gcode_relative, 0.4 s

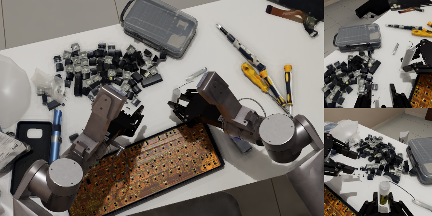R 395 -73 66, 60 63 -50, 68 -72 -9, 18. L 400 26 95, 56 -61 -56, -74 -67 -1, 34. Camera 113 31 1076, 26 -7 -96, -25 -97 0

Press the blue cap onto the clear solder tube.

T1 G91 G1 X0.1 Y-61.8 Z5.3 A7.3 B6.2 C4.9 S0.0
T2 G91 G1 X-1.8 Y-37.6 Z-3.4 A-0.3 B0.4 C-2.0 S33.8
